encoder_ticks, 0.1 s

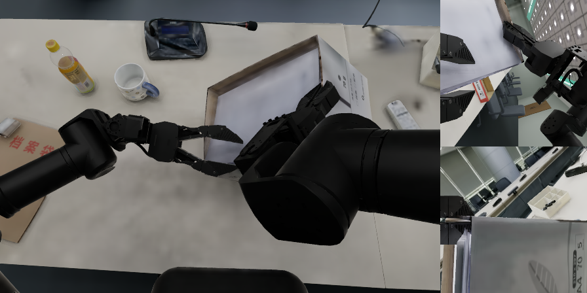R joints 17 -160 -44 -136 11 -14 87, 427 -181 375, 76 -50 -41, 3 67 -75, 5. L joints -64 59 -84 -109 54 -25 -44, 335 -21 282, -16 -99 -2, -93 16 -32, 45. Camera 149 -10 848, 33 4 -94, 2 -100 -3
2246,233,1542,506,2170,1893,3033,5,1315,2720,1093,813,2665,1760,1547,45

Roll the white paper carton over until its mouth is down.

2249,234,1538,503,2169,1894,3027,0,1253,2725,1120,813,2626,1792,1523,45
